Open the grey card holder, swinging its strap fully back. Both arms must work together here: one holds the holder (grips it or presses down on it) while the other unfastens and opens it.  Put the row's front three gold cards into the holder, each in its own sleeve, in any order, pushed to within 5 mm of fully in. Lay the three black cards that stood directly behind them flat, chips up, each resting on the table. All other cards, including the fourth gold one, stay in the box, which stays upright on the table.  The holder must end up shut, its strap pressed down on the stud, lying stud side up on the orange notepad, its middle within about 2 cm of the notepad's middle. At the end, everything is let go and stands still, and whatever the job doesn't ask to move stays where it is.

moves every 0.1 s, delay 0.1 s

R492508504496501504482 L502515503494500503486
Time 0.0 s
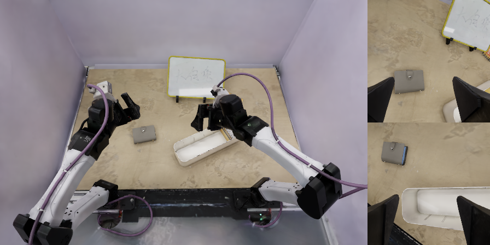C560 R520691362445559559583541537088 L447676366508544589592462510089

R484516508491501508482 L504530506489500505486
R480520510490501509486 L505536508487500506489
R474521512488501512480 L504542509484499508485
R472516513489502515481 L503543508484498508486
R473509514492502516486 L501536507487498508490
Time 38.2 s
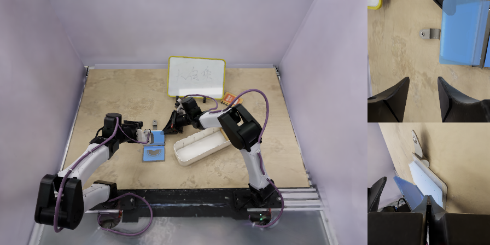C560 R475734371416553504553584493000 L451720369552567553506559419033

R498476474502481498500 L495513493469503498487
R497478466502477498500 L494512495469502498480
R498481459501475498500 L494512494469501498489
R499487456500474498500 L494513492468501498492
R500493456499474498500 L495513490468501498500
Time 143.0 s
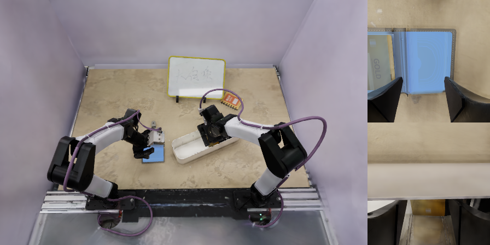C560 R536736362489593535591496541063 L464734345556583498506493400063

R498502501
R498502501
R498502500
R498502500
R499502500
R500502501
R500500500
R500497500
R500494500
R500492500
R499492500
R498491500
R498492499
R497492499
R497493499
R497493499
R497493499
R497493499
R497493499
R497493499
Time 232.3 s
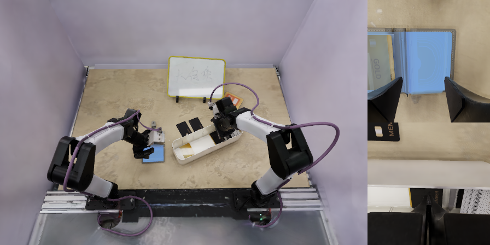C560 R545732366483593531591503542000 L464734345555583498506493400063

R502496504
R501496504
R500496504
R500496503
R499496503
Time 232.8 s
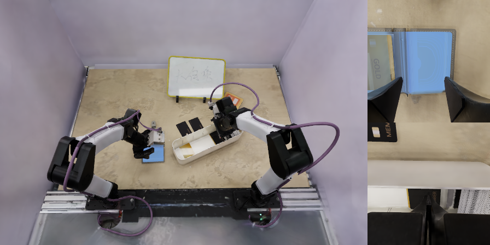C560 R546732367484593532591501542000 L464734345555583498506493400063

R499496502
R499496502
R499496502
R499496502
R499496502
R499497502
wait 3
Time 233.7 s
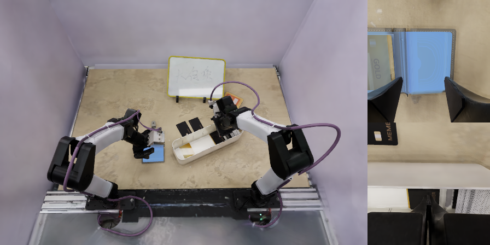C560 R546731368483593533591501542000 L464734345555583498506493400063

R500501498
hold
R501506498
R501509497
R502510497
R502513497
R502516495
R503517493
R503519491497500498500
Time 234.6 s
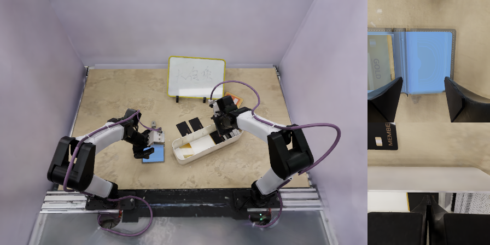C560 R545731369482592536591501542000 L464734345555583498506493400063

R503520491497500498500
R503521491496500498500
R503522491496500498500
R503521491496500498500
R503520490496500498500
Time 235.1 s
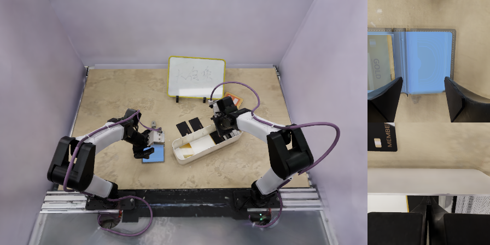C560 R545732370482591537591501542000 L464734345555583498506493400063

R504519490495500498500
R504518490495500498500
R503518490495500498500
R503518490495500498500
R503516491495500498500
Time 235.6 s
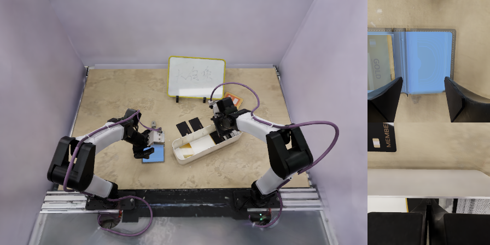C560 R545734369482592536591501542000 L464734345555583498506493400063

R502510493497500499500
R500503497
R501503497
R497503496
R494503494
R491503492
R490503491
R487503489
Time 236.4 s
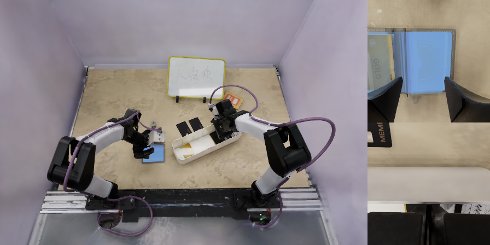C560 R546736368485593534591500542000 L464734345555583498506493400063

R485503487
R483503486498501502500
R482503484497501502500
R486503485496501502500
R488504485496501502500
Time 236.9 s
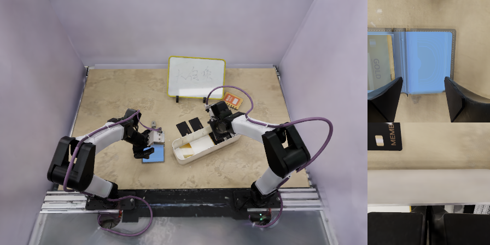C560 R541736367486592537591498542000 L464734345555583498506493400063

R491504485496501501500
R491504486496501501500
R489503485496500501500
R488503484496500501500
R489504485495500502500
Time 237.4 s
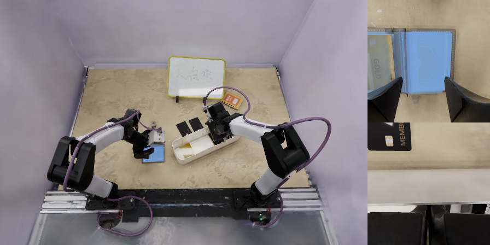C560 R540736366486592538591497541000 L464734345555583498506493400063

R491504486495500502500
R494504487495500501500
R495504488495500501500
R496504488495500501500
R496504489495500501500
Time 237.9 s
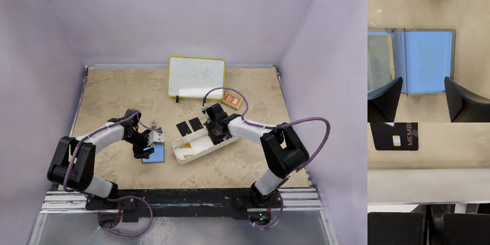C560 R538736365486592538591498541000 L464734345555583498506493400063

R497504489495499501500
R498503490496499500500
R499503491496499500500
R500503491496499500500
R500503492496499500500
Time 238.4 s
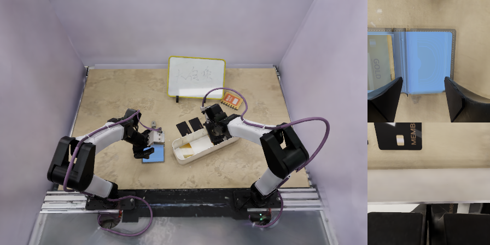C560 R537736364485592537591499541000 L464734345555583498506493400063

R500503492496499500500
R500502494496499500500
R500501496497499500500
R502497498497499500500
R505494500497499499500
R505489501497499499500
R507485502
R506483506500500499514
R504480511503500500514
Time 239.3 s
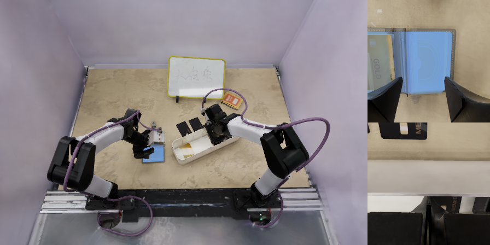C560 R537736360485594530591501542000 L464734345555583498506493400063

R505480517505500500540
R507480522508501500530
R508481524509501499522
R507482524509500499524
R505483523510500499522
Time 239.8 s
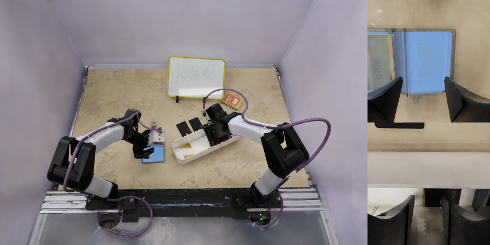C560 R539736359486595526591502542047 L464734345555583498506493400063

R504486523509500500517
R503489523509500500500
R503489522509500500500
R502489522509500500500
R502489522509500500500
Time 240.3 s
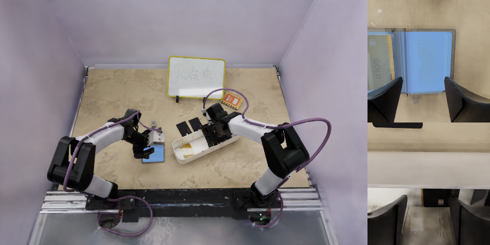C560 R540736359486595526591502542064 L464734345555583498506493400063

R502489522509500500500
R502489522509500500500
R502489522509500500500
R502489521509501500500
R501490518508501500500
R499491514506501500500
R498492510505500501500
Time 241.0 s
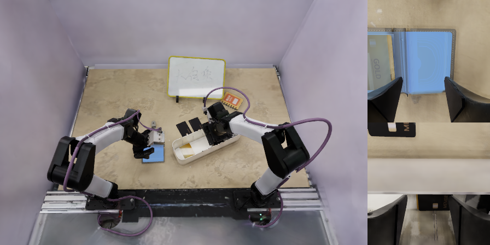C560 R540735363486594531591499542064 L464734345555583498506493400063

R498494505503500501500
R500497501
R500497499
R500498498
R500498498
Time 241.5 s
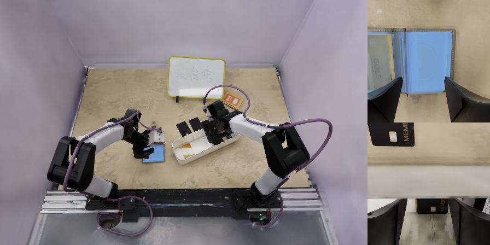C560 R540734365486593534591498542064 L464734345555583498506493400063

R501499498
R501500498
R501501498
R501502497
R500502497
R500502497
R501502497
R501502497
R500502497
R500502497
R500502497
R502502499500500498500
R504503500501500496500
R505504500501500496500
R506505501501501496500
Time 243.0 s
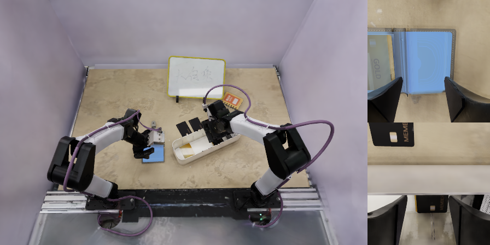C560 R540733365486593535591498542064 L464734345555583498506493400063

R506506501
R504508500
R503509500
R503510499
R503509499
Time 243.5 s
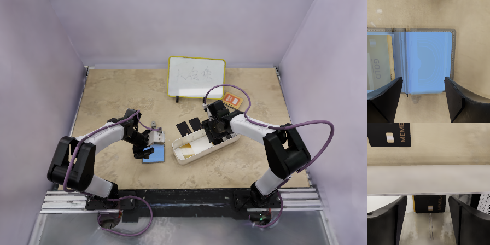C560 R541733365487593536591496541064 L464734345555583498506493400063

R503509500
R503508501
R503508501
R502508501
R501506500
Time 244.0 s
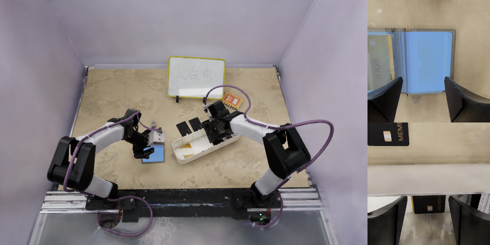C560 R541734365488593536591496541064 L464734345555583498506493400063

R500504501
hold
hold
hold
hold
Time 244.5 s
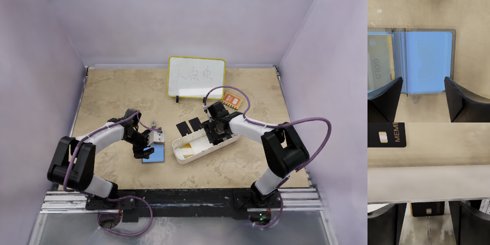C560 R542736366490593536591495541064 L464734345555583498506493400063

hold
R500501499
R499503499
R499504499
R500506499
R500505499
R499504499
R499503500
R499503500
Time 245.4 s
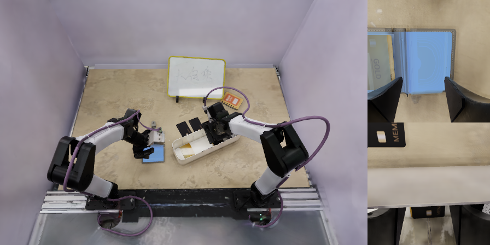C560 R542737365490593536591495541064 L464734345555583498506493400063

R499503499
R499503499
R500503499
R500503499
R500503499
R500503499
R500503499499499501500
R500503499
R500503499499499502495
R500503499499500501495
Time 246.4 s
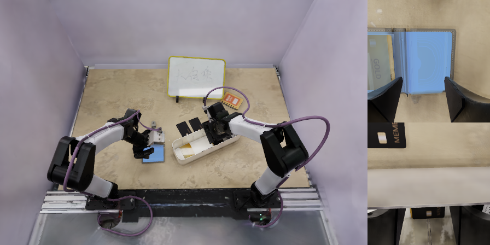C560 R542737366489593536591495541063 L464734345555583498506493400063

R499503498
R500502498
R501502499
R502502499
R502502499
R501502499
R500502498
R500502498
R501502498
R501502499499500500492
R501502499499500500492
R501502498499500500493
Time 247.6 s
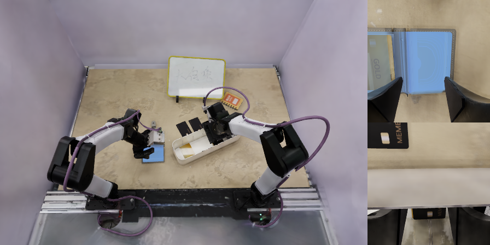C560 R541737366488593536591496542056 L464734345555583498506493400063

R501502498
R501502498
R501502498
R501502498499500500505
R501502498
R501502498
R501502498
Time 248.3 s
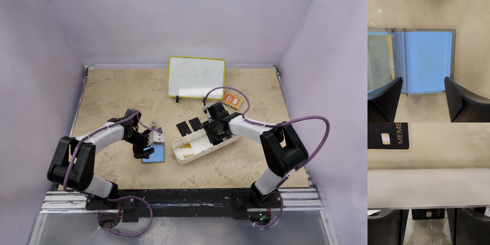C560 R541737366488592536591496542054 L464734345555583498506493400063

R501502498
R501502498
R501502498
R501502498
R501502498
R501502498
R501502498
R501502498
R501502498
R501502498
R501502498
R501499498
R500495499
R500489498
R499483497
R499471496
R500459496
R500445498
R500435499
R499431500
R500433500
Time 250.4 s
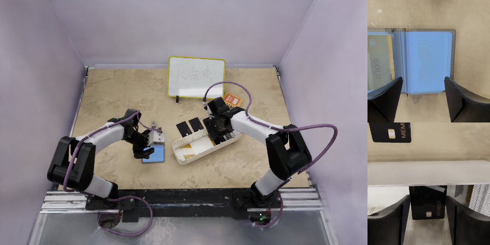C560 R541727365489593534591496542054 L464734345555583498506493400063

R498440507
R496446514
R492456527500500502500
R489470536499500502500
R493483530497500502500
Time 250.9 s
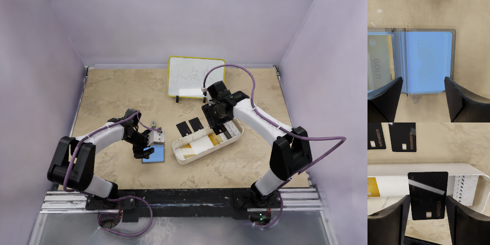C560 R537709374488592536591496541054 L464734345555583498506493400063

R492492529497499502500
R489493531499499503500
R488490530500498504500
R488498532501499505500
R489505530501499505500
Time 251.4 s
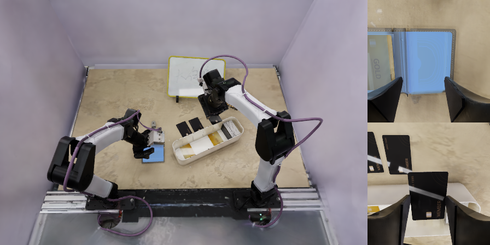C560 R535713385489594533591497541054 L464734345555583498506493400063

R490502525502499505500
R490510522503499505500
R490514518505498505500
R491508516506499506500
R494517510504499505500
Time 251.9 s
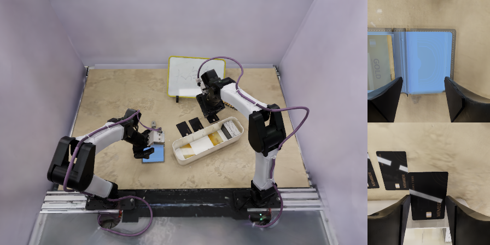C560 R533722391488595531591498541054 L464734345555583498506493400063

R495519508503499504500
R495517508503499504500
R494514508503499504500
R494509509504499504500
R494506508504499504500
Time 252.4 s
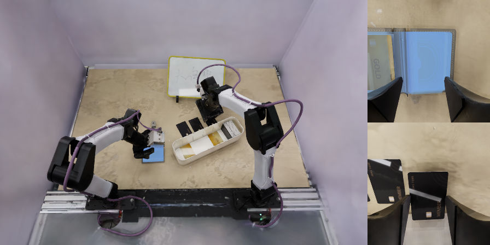C560 R533733391488595530591498541054 L464734345555583498506493400063

R495503508504499504500
R495502507503499504500
R495501507503499504500
R495501506502500504500
R496499505502500503500
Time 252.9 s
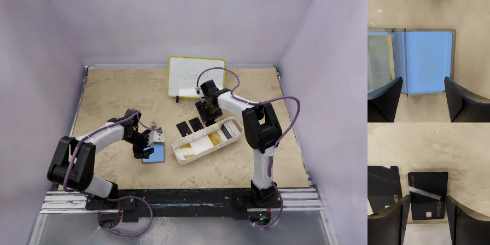C560 R533737391487594532591498541054 L464734345555583498506493400063

R496498505502500503500
R496498504
R497498504
R497498503
R497498502
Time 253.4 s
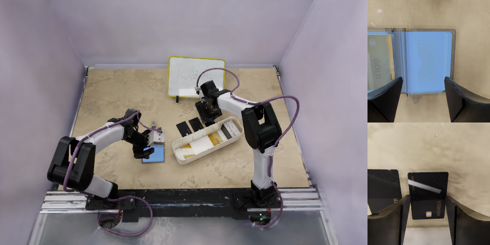C560 R533738392486593533591499541054 L464734345555583498506493400063

R497498502
R498498502
R498498502
R498498502
R498498502
R498498501
R498498501
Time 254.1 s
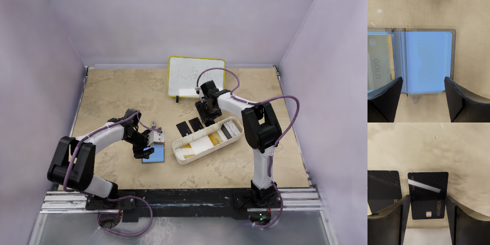C560 R532738393486593533591499541054 L464734345555583498506493400063

R499498501
R499498500
R499498500
R499498500
R499498500500500500514
